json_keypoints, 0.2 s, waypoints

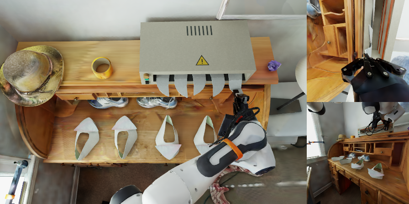R 733 -423 589, 93 20 -31, 31 5 95, 3. Camera 335 -145 1435, 34 8 -94, 16 -99 -2
{"arm": {"points": [621.5, -447.1, 626.6, 729.4, -423.3, 578.3, 736.6, -422.2, 600.5]}}

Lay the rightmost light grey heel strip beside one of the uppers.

{"arm": {"points": [604.4, -449.2, 630.2, 712.6, -425.8, 583.0, 718.9, -424.8, 602.0]}}
